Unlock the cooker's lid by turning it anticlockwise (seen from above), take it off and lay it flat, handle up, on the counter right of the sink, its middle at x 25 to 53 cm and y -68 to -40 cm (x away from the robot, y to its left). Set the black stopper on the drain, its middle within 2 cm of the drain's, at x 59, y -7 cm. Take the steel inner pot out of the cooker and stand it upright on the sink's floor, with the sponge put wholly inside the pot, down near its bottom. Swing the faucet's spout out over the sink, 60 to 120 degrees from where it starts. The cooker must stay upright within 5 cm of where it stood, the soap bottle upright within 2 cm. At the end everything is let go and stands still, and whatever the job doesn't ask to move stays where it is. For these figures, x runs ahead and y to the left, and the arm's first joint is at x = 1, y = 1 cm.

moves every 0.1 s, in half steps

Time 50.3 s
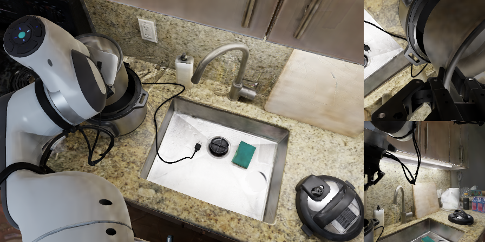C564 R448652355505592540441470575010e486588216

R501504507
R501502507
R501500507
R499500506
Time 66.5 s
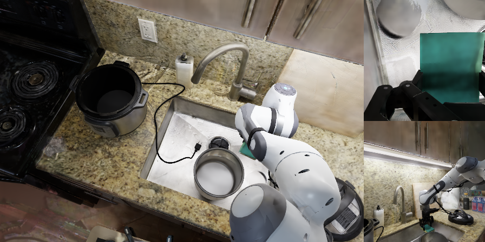C564 R574748343492598483412501547066e547628253

R480334483495500504490
R470342475497500505490
R435384448496500507490
R404424420495500504490
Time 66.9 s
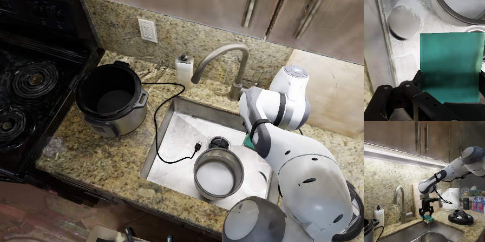C564 R571727341492598484412501548066e542617246

R378480397495500504490
R368518386e438418429
R365542382e437428435
R367550383
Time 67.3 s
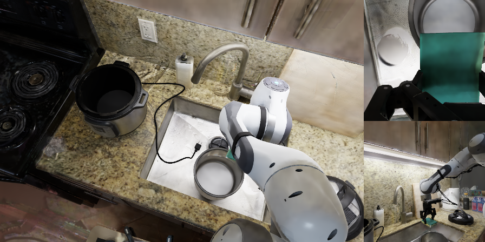C564 R553728328491598482411500545066e534607237

R369552384
R372550387498506499490
R410532417496506498490
R450516444497506496490
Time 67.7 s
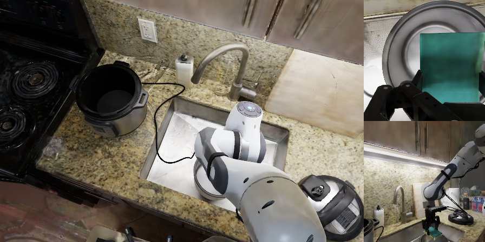C564 R536735314490598481410499544066e526600232

R482504475499508497490
R493498492500508500490
R495498497502508501490
R491498500501508503490
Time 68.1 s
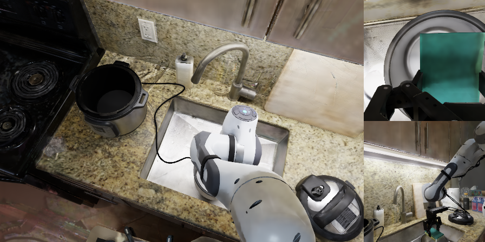C564 R535735312492598481411501546066e523598232

R493498501501506503490
R493500501
R495500502
hold
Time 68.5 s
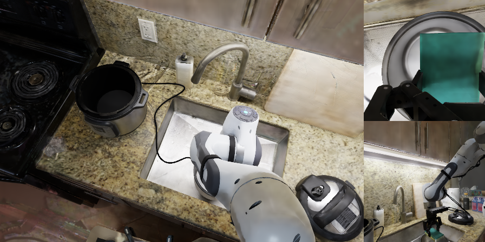C564 R535735312490598481412500547066e522598231

hold
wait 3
R503520504
R502542505
R503572506
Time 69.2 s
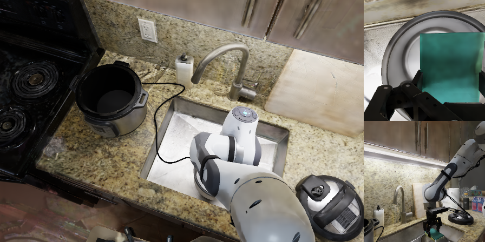C564 R535737312491598482412501548066e524599232

R501596507
R496612507
R495620506
R495620509
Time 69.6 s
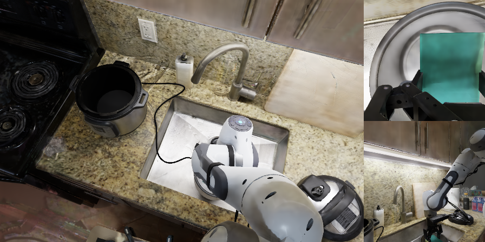C564 R535750311491598482412501548066e532605237

R498620512
R503616515
R507612517e574592548
R507596517e562582541
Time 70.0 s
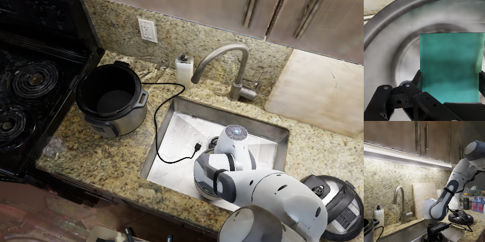C564 R534764310490598482412500548066e540614242

R507580517
R508566515
R510556515
R511542513499498497515
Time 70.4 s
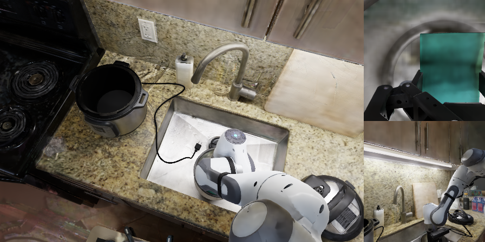C564 R533772311488598482413499549066e545620245

R511532513500496496515
R512524511500496496515
R512520511500496496509
R513518509
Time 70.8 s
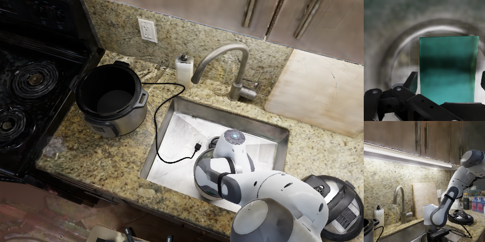C564 R533773311489598482413499549081e546621246

R513518509
R511516508
R505512507
R503508504
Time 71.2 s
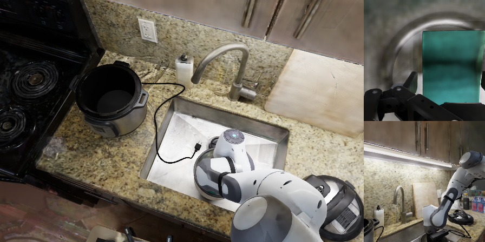C564 R534775312490598482412500547081e546623247

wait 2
R501496498
R501496498
R501496498
R501496498
R501496498
R501496498
R501496498
R501496498
R501496498
R501496498
R501496498
R501496498
R499496497
R499498497
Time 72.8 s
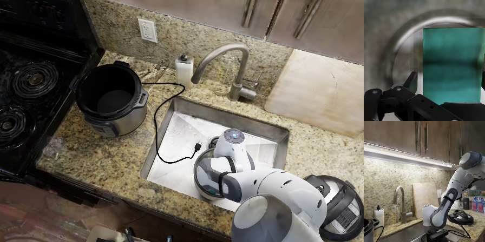C564 R535775313491598482412500547081e546623247

R497498496
R497498496
R497498496
R497498496
R497500496
R497500496
R497500496
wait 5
R501476498
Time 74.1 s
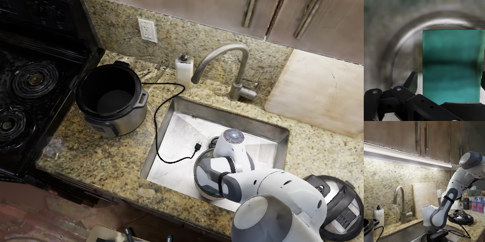C564 R535775312490598481412500547081e546623247

R503454499
R505414498
R507382495
R506356492500496500492
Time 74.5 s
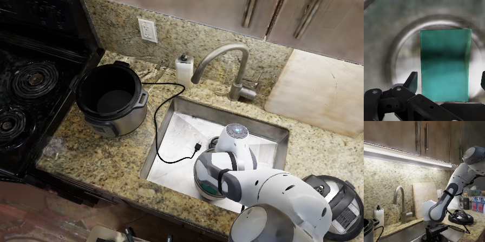C564 R534764314489598482413499549080e543616242

R506344489499496497492
R504342488499494497494e410404430
R502344488499494497500e401410435
R500350491506496492500
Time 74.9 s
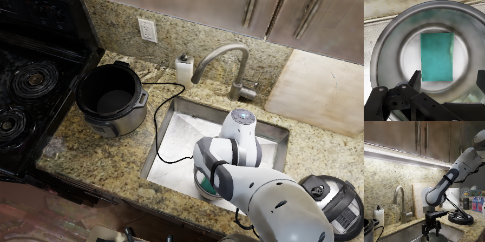C564 R534740314489598483413499549072e531603232

R500366496515498490500
R503406490511498488500
R487424511519500481500
R467432541528502476500
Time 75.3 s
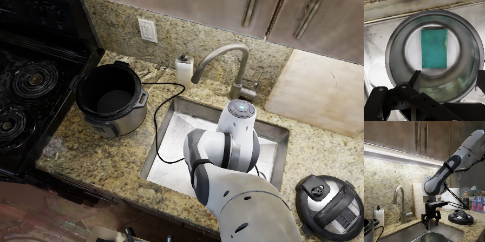C564 R533723315496599489413502550072e516594223

R445426579540504476500
R434420601548506473500
R428418607551506475500
R424414609553506476500
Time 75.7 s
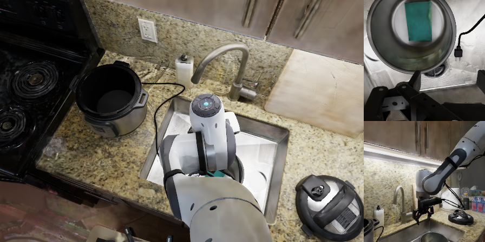C564 R523712329512599509415506553072e509591219

R424412607552506478500
R424412607552506478500
R425410608552506478500
R428410611551506475500
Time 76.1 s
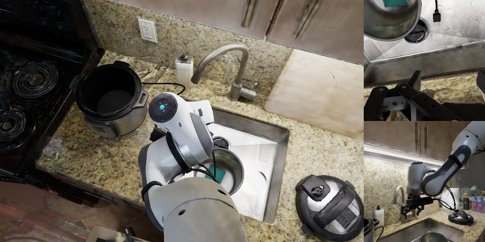C564 R511700343526591531418504557072e505590218

R449414618546504477500e441492535
R466418625540504480500
R496432624531502485500
R517442622523502487500
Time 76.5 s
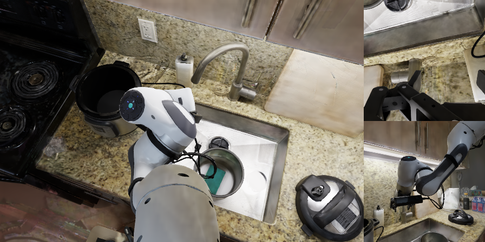C564 R505690357535582545420501560072e498590223

R536452616516500490500
R547458613513498493500
R553462609508496497500
R557464607505494498500
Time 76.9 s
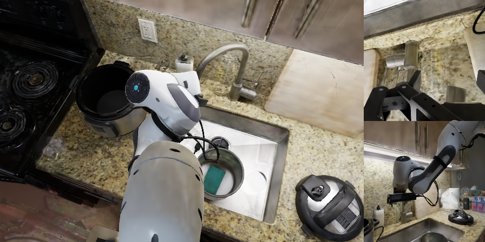C564 R512685370538579548421500562072e492590232

R542470583504494497500
R525476560505492496500
R508482540505492496500
R501484528504492497500
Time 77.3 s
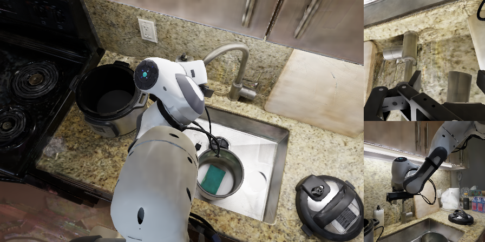C564 R516684377539579548422501562072e489592238

R502482522503492499500
R501482519504492500500
R502484517504494500500
R502490510
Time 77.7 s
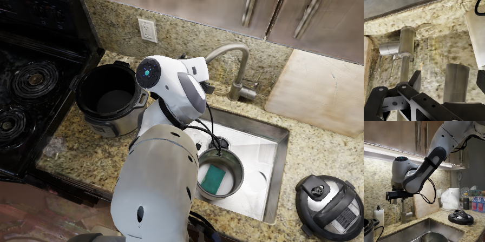C564 R516682379538578550420500560072e488592238

R498496504
R496500503
R496502500
R496502500
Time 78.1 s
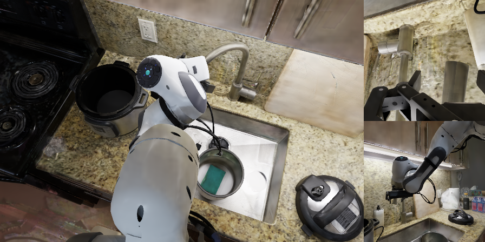C564 R516682379537578551419500559072e488592238

hold
hold
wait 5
R505500494
R510500489
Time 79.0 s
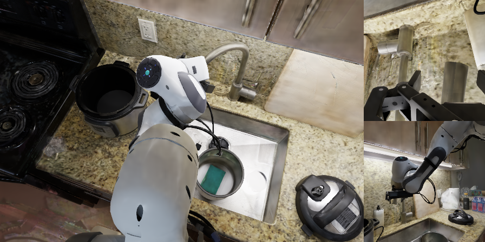C564 R516682379537578551419500559072e488592238

R513500484
R516500479
R514500473
R514500469
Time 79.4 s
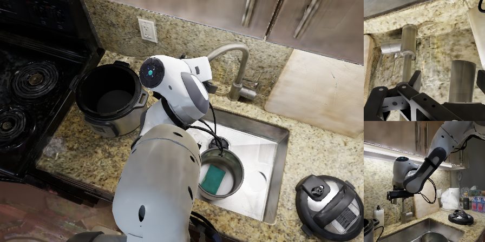C564 R519682379538578550420500560072e489592238

R514500460
R515498454
R524498442500496500500
R531498433
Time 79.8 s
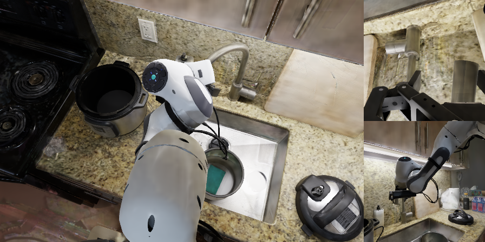C564 R521682375538578550419501559072e491591235

R545500419501496503500
R554500411501494503500
R565498406501494503500
R571498404501492503500
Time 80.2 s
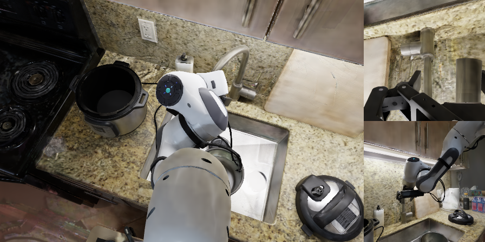C564 R530682366538578550419502559073e497590227

R577498409501490503500
R581498414501488503500
R585496425502488501500
R586496435502488501500
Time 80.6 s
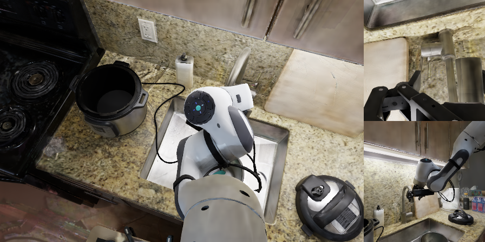C564 R544682356536578551418501557073e503590219

R589496447503488499500
R590498457502488501500
R588500470502488501500
R584500481501488503500e514504503
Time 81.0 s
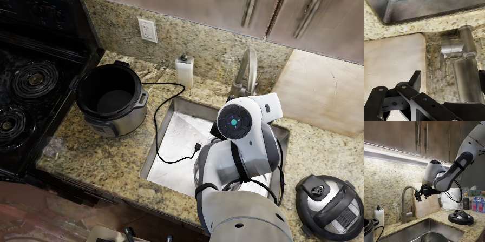C564 R560682350534578552416500554073e507591216

R571498494502490501500e510504515
R564498507501490498500
R550498513499492497500
R542498515499494497500
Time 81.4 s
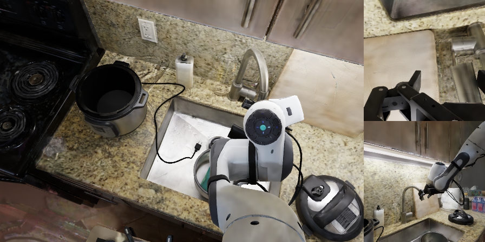C564 R570682349532578554414499552073e509591218

R523496512
R511496508
R503496506
R500496504
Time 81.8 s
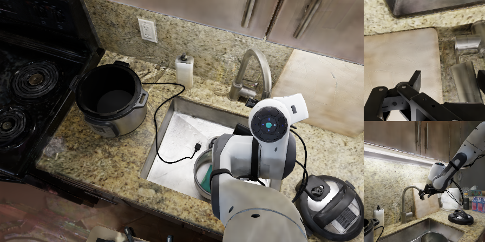C564 R572682350532578554414500551073e509591220

R498496504
R498496504
R498496504
hold
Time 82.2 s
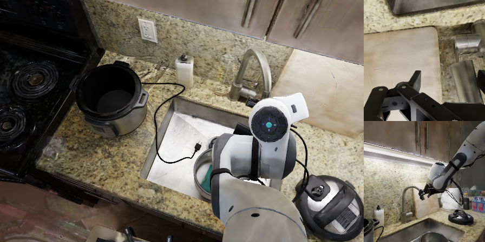C564 R572682351532578554414500550073e509591220

hold
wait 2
R488500493
R474500489
R462502478496500503500
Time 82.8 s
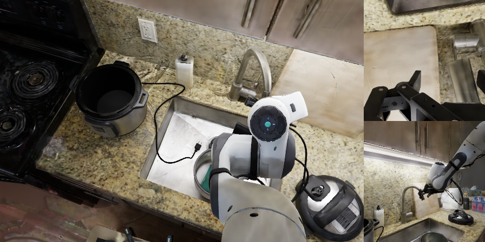C564 R571681351532578554413501549073e509591219

R452506466493500505500
R442512442483502511508
R432514424476502517508
R421512409471502521511
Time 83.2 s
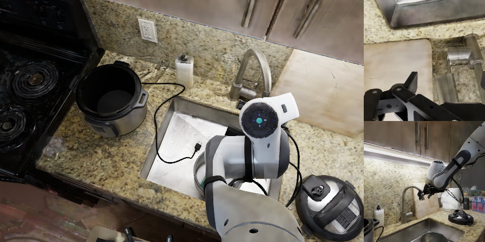C564 R563684346528583547413502549081e510592213

R413510398467502524500
R435506418477502517500
R458502442487502511500
R479502462495504506500
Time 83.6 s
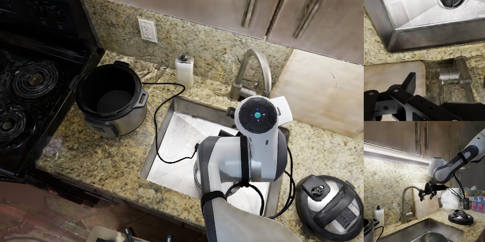C564 R555684338521590539412500548085e514594204

R490504472495504502500
R494506477496504500500
R495504479496504500500
R498504483
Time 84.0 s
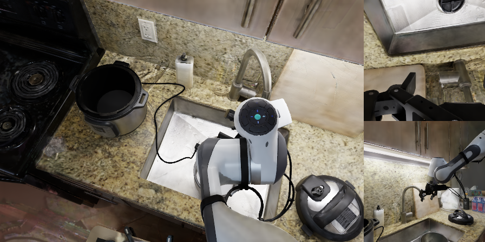C564 R554685336520591537413500548085e514594202

R499500488
R501500494
hold
hold
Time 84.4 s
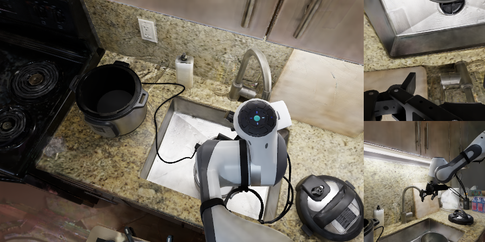C564 R554685334521591537413500550085e514594201

hold
hold
hold
hold
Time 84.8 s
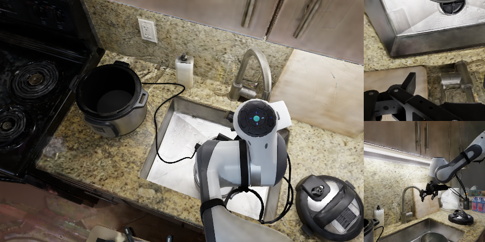C564 R554685334521591537413500550085e514594200

hold
hold
hold
hold
